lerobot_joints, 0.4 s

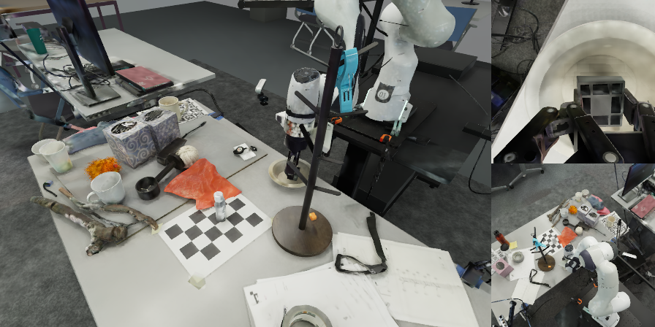R joints -27 33 12 -136 -30 168 76, 473 -83 32, 1 0 -100, 90 45 1, 44. Camera 1091 308 657, -55 -54 -64, -71 71 0
{"j1.pos": -26.9, "j2.pos": 33.0, "j3.pos": 11.8, "j4.pos": -136.1, "j5.pos": -29.7, "j6.pos": 167.8, "j7.pos": 76.5, "grip.pos": 51}

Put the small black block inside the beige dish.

{"j1.pos": -26.7, "j2.pos": 33.9, "j3.pos": 11.7, "j4.pos": -135.1, "j5.pos": -30.0, "j6.pos": 167.3, "j7.pos": 76.6, "grip.pos": 6}
